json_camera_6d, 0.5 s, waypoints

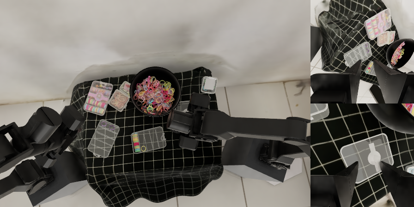R 124 52 825, -8 -11 99, 25 -96 -9, 42. L -239 89 689, 34 -5 94, 60 -75 -26, 24. Camera 829, 0 -27 -96
{"right": {"position": [0.124, 0.052, 0.825], "rotation": [-0.965, -0.239, -0.110, 0.249, -0.965, -0.088], "gripper": 0.042}, "left": {"position": [-0.239, 0.089, 0.689], "rotation": [-0.722, -0.655, 0.223, 0.604, -0.754, -0.257], "gripper": 0.024}}

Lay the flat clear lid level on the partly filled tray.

{"right": {"position": [0.128, 0.066, 0.824], "rotation": [-0.967, -0.235, -0.100, 0.243, -0.966, -0.082], "gripper": 0.044}, "left": {"position": [-0.239, 0.089, 0.689], "rotation": [-0.722, -0.655, 0.223, 0.604, -0.754, -0.257], "gripper": 0.024}}
